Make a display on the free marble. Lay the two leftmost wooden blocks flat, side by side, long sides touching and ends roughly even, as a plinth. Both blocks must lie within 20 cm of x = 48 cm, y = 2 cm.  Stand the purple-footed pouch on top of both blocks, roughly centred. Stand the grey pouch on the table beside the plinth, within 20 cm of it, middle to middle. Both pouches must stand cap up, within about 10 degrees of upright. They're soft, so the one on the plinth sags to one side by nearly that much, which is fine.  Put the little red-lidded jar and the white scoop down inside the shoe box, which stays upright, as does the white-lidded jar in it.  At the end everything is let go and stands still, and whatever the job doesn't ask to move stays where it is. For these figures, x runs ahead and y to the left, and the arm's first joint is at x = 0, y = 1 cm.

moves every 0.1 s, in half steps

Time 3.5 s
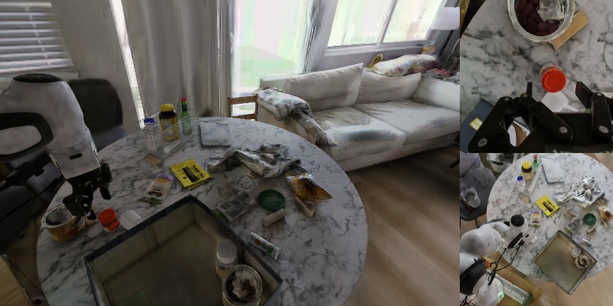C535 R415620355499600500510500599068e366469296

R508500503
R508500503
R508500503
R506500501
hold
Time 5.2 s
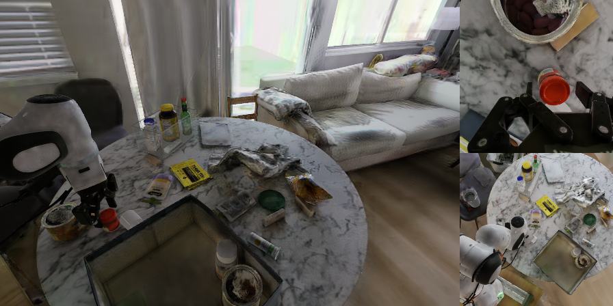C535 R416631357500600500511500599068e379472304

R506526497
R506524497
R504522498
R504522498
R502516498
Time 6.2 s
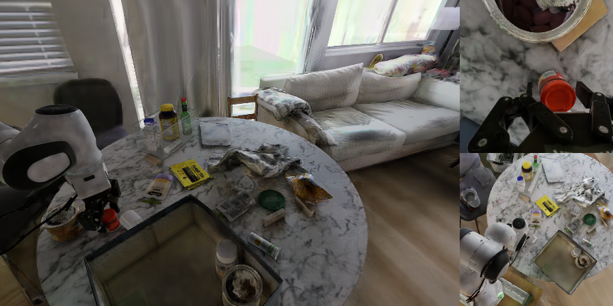C535 R416636357500600500511500599068e385475307

hold
hold
hold
hold
hold
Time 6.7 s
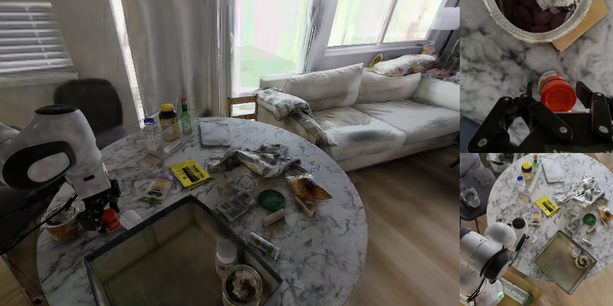C535 R416636357500600500511500599068e384475307

R500498498500500500460
R500498500500500500460
R500498500500500500460
R500498500500500500460
R500498498500500500460
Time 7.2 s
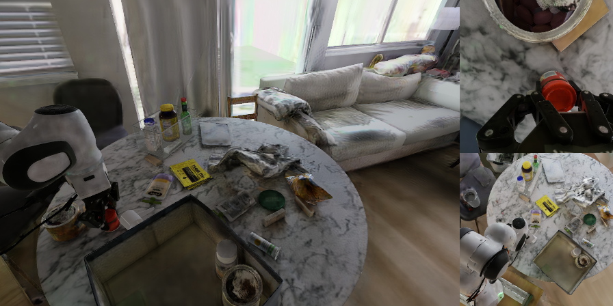C535 R416636357500600500511500599044e384475307

R500498498500500500460
R500498498500500500460
R500498498500500500460
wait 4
R498460502
R494420505
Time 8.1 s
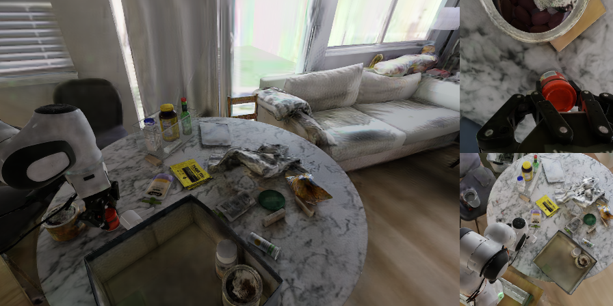C535 R416635358500600501512499599044e382474306

R491376509
R487344509
R509336491
R532338477498500498490
R552380459498502500490
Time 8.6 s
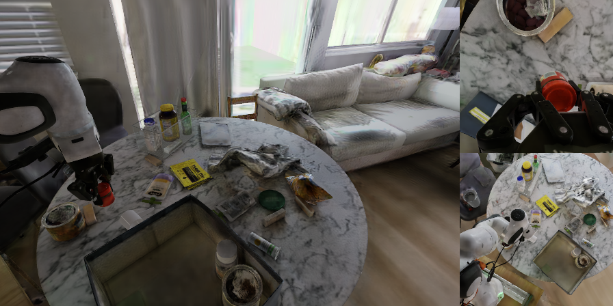C535 R419611359501600500513500599044e361468293

R565420447500506502490
R573456443500506504490
R556480454499504506490
R558488456499504506490
R562486458499504506490
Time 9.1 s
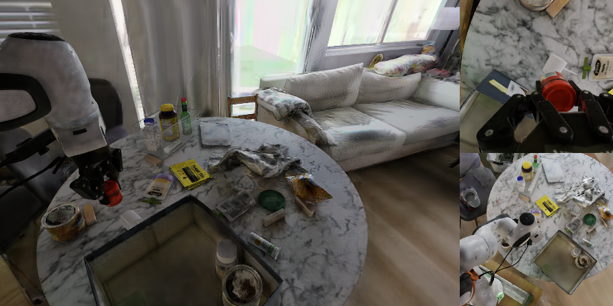C535 R431602350502600501519499598044e356468288

R574486453496504504490
R562488460496502504490
R566490459496502504490
R570492457497502506490
R580490450497502506490
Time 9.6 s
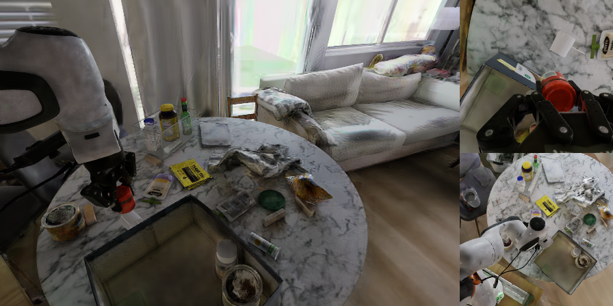C535 R442599342502600501524498597044e358468288

R566494459497502506490
R568494457497502506490
R572494457497502506490
R580492450497502506490
R566494457497502506490
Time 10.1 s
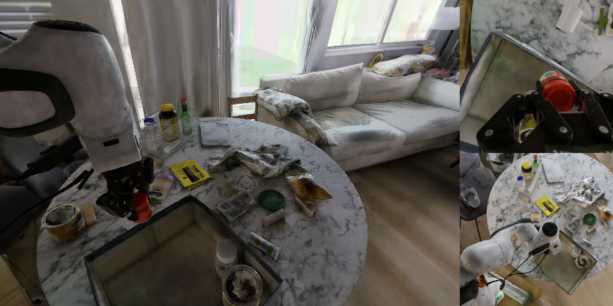C535 R455597334502600502528498596044e363468288

R570504455497502506490
R574512455497504506490
R584516450497506506490
R566516459495504507490
R551544471495504507490
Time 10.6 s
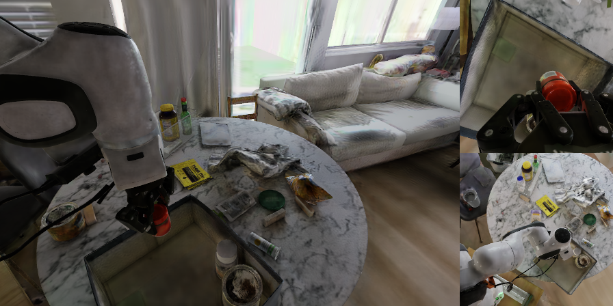C535 R467597326502600502534498594044e371469290

R536570482497506506490
R531592489496510504490
R529578491498508502490
R522584498498510502490
R515588505498510500490
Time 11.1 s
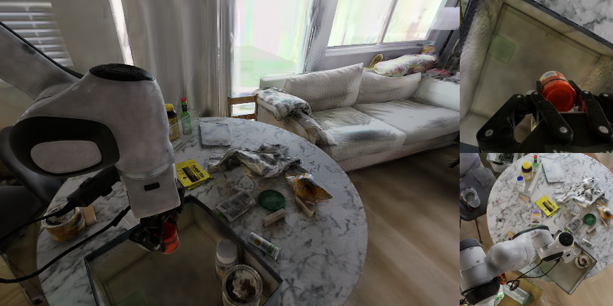C535 R469609324500600501538499593044e382471293

R509598509498512500490
R505584510498508500490
R501582510498506500490
R501574510498506500490
R501566510498506500490
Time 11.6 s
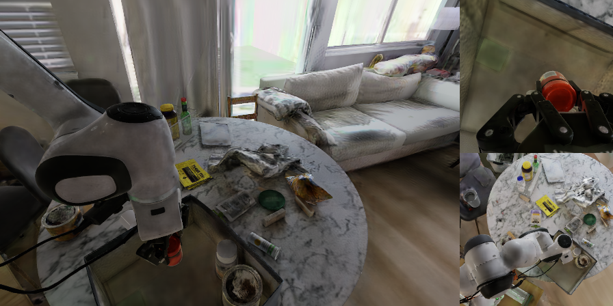C535 R469623325500600501543499590044e392475296

R501560508
R503552506
R505546506
R507540505
R507536505
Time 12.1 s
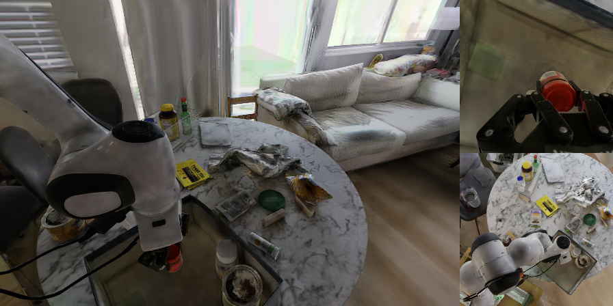C535 R469630326499600501544499590044e397478298

R507534505
R507532505
R506530503
R508526503
R508520503
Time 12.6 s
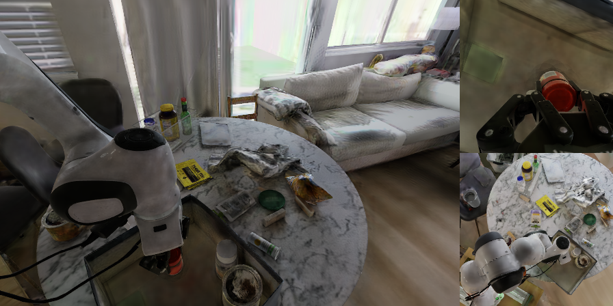C535 R468633326499600501544499590044e400479299

R508516503
R508514503
R506512503
R506512503
R506512501
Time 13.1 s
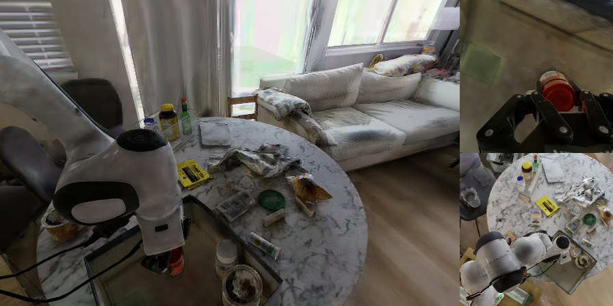C535 R469634326499600501544500590044e400480299

R504510500
R504506498
hold
hold
hold
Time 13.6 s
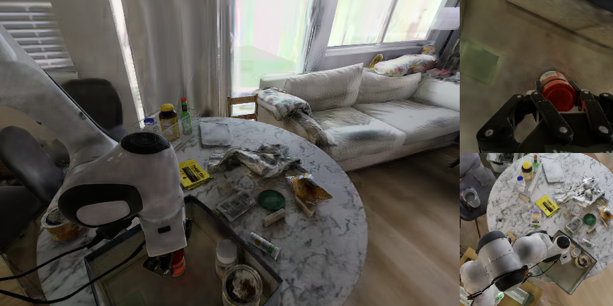C535 R470635326499600500544500590044e402481300

hold
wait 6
R498498500500500500524
R498498500500500500524
R498498500500500500524
R498498500500500500518
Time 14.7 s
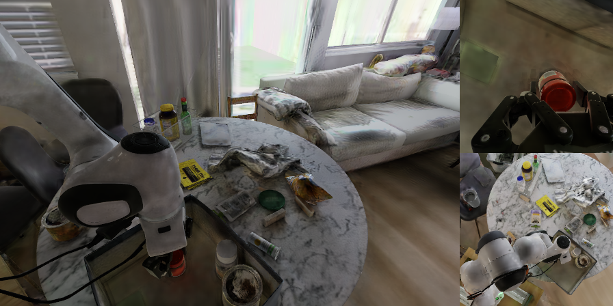C535 R470635326499600500544500590058e402481300

R498498500500500500510
hold
hold
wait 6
R498460500
R498422500
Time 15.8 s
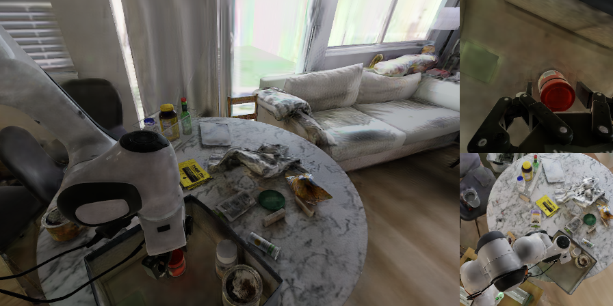C535 R470633326500600500544500590068e400480299

R494386501500484500506
R488362499498470502506
R476360504498454502505
R469366507500446502500
R450390525500442502500
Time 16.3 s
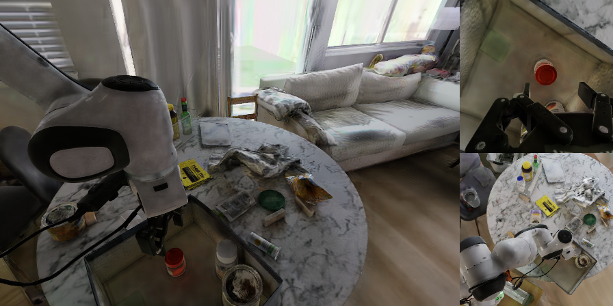C535 R469611328501600500526500597074e384472294

R434412541500440502500
R421442556500446502500
R416466562500450504500
R418480562500456504500
R422494562500456504500
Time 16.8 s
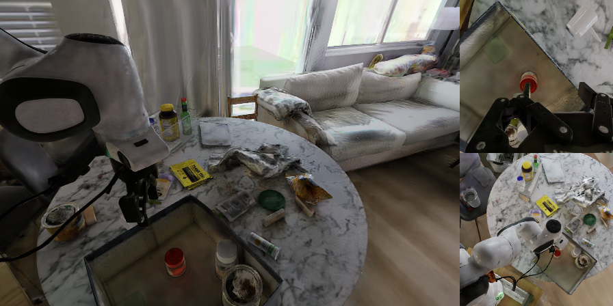C535 R456601338501600499496501600074e370469291

R424502564500456504500
R429506559502458504500
R437516554502454504500
R445524550502450504500
R452534545504446504500
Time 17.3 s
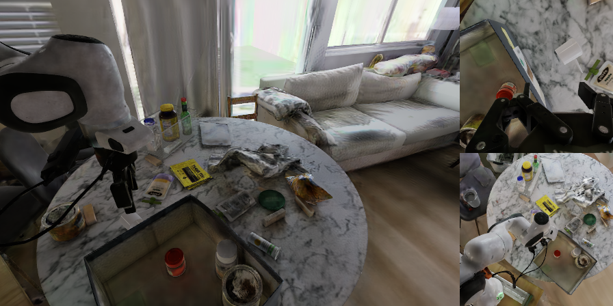C535 R443603347500600497469503595074e367468291

R458542544506444501500
R464554542506442501500
R468560541506444503500
R479550534504458504500
R485548532504462504500
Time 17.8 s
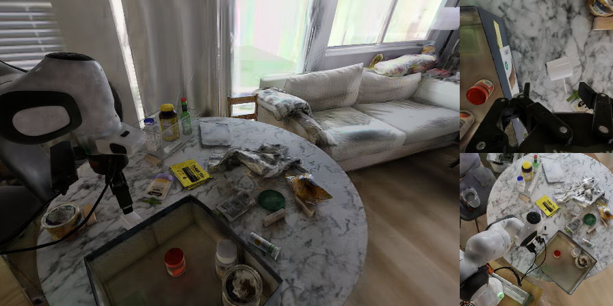C535 R436611351500600497442502581074e369469294

R491544529504466502500
R491542529504468502500
R493538527504472502500
R496530522504478502500
R500526520504480502500
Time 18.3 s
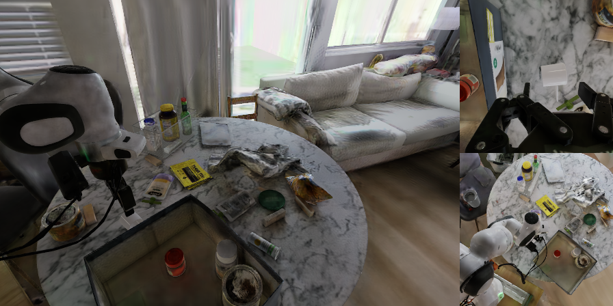C535 R433616354500600498431501572074e373470297

R500524520504480502500
R500524520504480500500
R498524522504480500500
R496526522502482500500
R500520518502486500500
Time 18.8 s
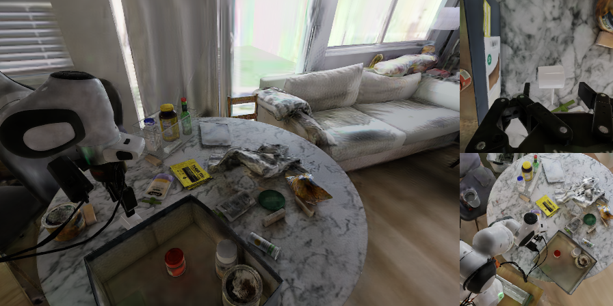C535 R432619355500600498425501566074e374470298

R504516516502488502500
R508512515504492502500
R508510515504492500500
R510508515504494500500
R507508513504494500500
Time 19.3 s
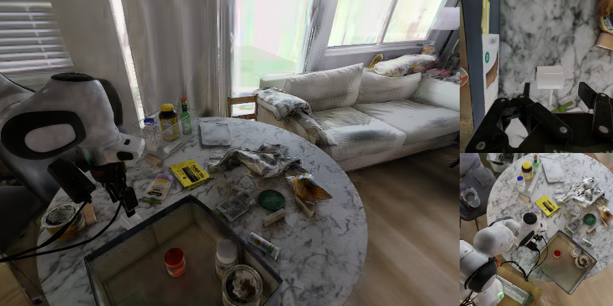C535 R432620355500600498423501563074e375471299

R505508512
R505506510
R505504508
R505500506
R504500504
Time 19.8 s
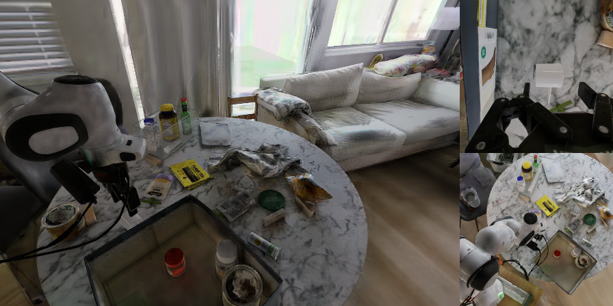C535 R432621357500600500421500562074e377471300

hold
hold
hold
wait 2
R498524498
R498544498
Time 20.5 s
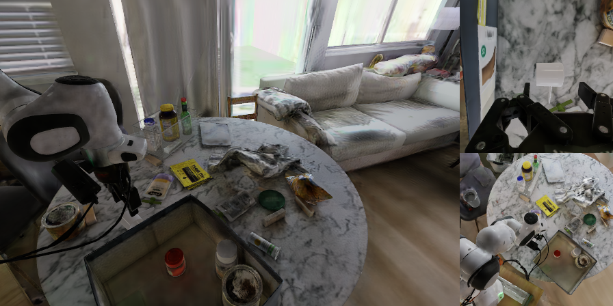C535 R432622357500600500422500562074e378471301

R500558498
R500556496
R502550496
R504542496
R506534497
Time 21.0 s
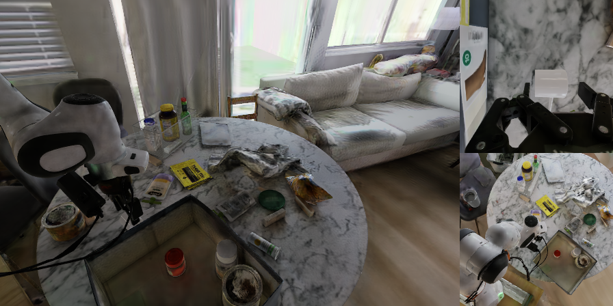C535 R431631357499600500421499561074e385474305

R508528497
R508524497
R508522499
R506522499
R506522499
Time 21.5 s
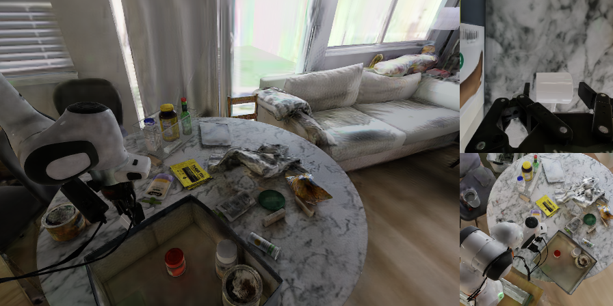C535 R432635357499600501421499561074e388476308

R504518500
R504512500
R504506500
R504502500
hold
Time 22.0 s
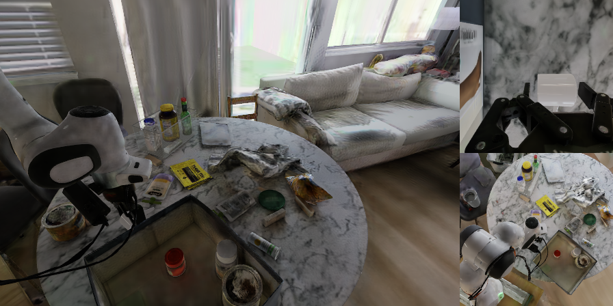C535 R432636357499600500421499562074e390477309

hold
hold
hold
hold
hold
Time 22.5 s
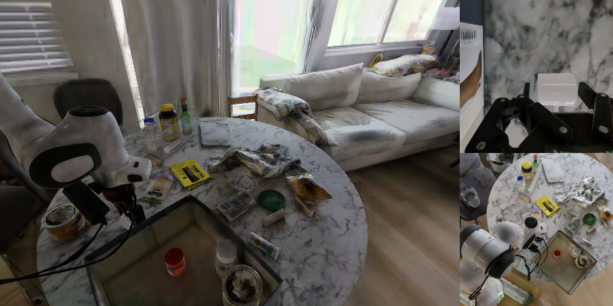C535 R432636357500600500422500562074e390477309

hold
hold
R500500500500502500460
R500500500500502500460
R500500500500500500460
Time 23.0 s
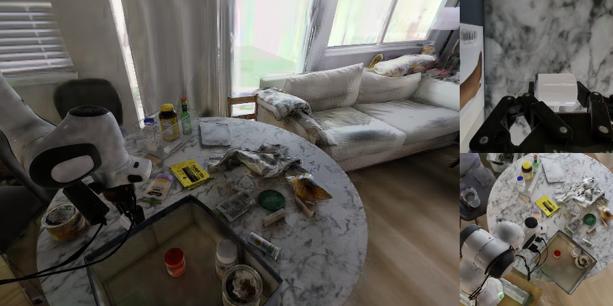C535 R432636357500600500422500563058e390477309

R500500500500500500460
R500500500500500500460
R498500500500500502460
R498500500500500502460
R498500500500500502460
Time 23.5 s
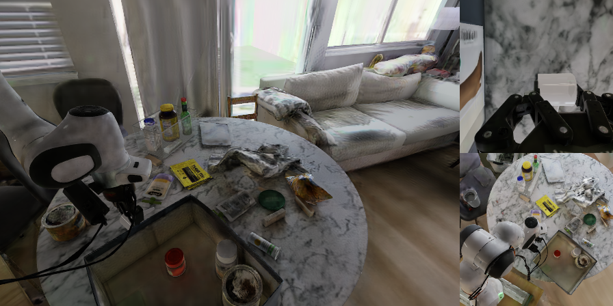C535 R432636357500600500422500563049e389477309

hold
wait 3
R505462493
R513426487
R531384469
R546352455
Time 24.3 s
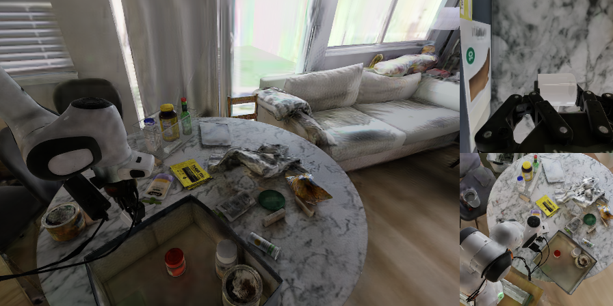C535 R435630356498600500423499563049e385475305

R551336445
R550332439
R550336435
R550344431
R549380425
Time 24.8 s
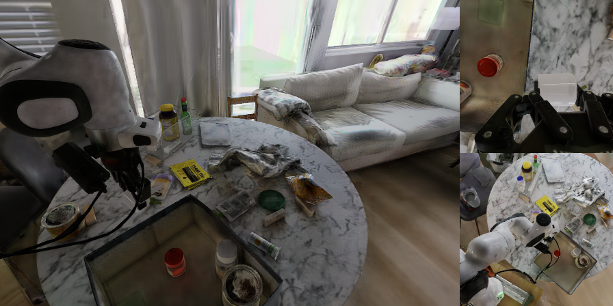C535 R447602347500600500422500563049e369469292

R549414421
R548444417
R534470436
R532494435
R534510432
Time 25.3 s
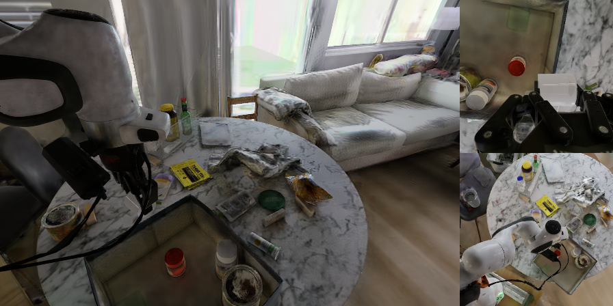C535 R455594335500600501423499564049e364468287

R539522422
R534522432
R538534432
R542544434498496496490
R545554429497496494490
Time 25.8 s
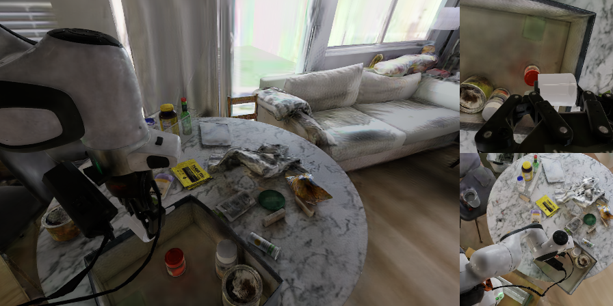C535 R460599324498600501423498564049e369468287

R536546440496496496490
R534554440496496496490
R533560443496496496490
R536568438498496496490
R531556447
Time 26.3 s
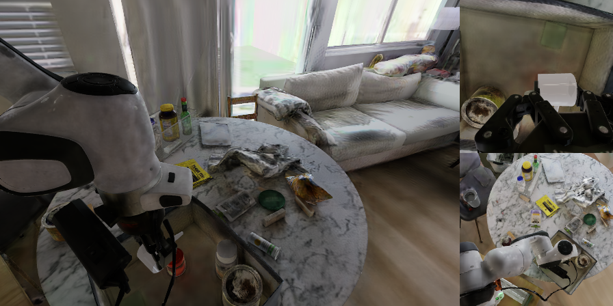C535 R465609315498600501422498563049e377470289

R531560447
R533562449
R537568446
R532556455
R530558461
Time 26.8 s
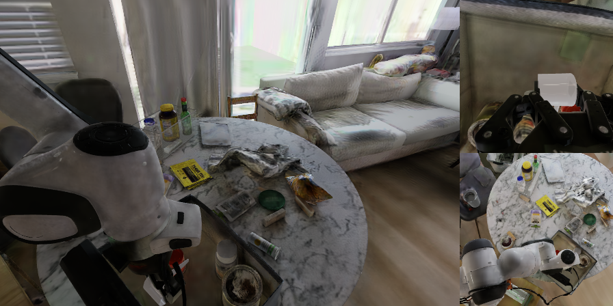C535 R469621305498600500422499563049e389473292

R527552469
R526548473
R524544476
R520530482
R517524486
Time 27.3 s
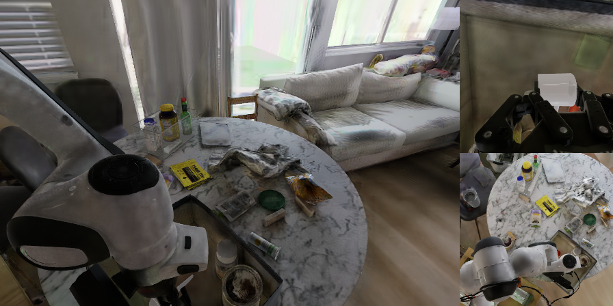C535 R471630301498600500422498563049e397477294

R515520492
R513518493
R512520495
R512520495
R512520495
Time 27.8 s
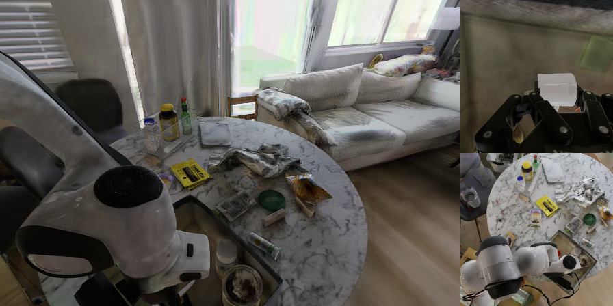C535 R472633300498600500422499563049e400479294

R512518495
R512512495
R512506497
R510500497
R510498497
